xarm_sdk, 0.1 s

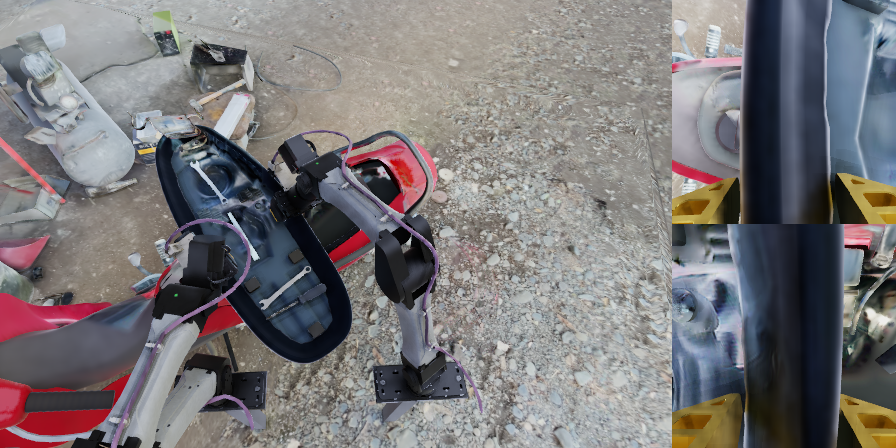R 384 70 765, 24 43 -87, 60 -77 -22, 39. L 242 237 756, 69 21 -70, 53 -80 29, 43. Camera -171 -18 1530, 55 -4 -83, -5 -100 1
right.set_servo_cartesian([383.6, 69.9, 764.8, -165.9, -26.3, 31.7])
right.set_gripper_position(356)
left.set_servo_cartesian([241.9, 237.2, 756.2, 157.6, -41.1, 48.8])
left.set_gripper_position(391)

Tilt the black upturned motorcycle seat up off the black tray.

right.set_servo_cartesian([393.4, 85.2, 750.3, -163.3, -28.7, 33.9])
right.set_gripper_position(0)
left.set_servo_cartesian([246.1, 245.4, 747.2, 160.7, -43.7, 51.1])
left.set_gripper_position(0)
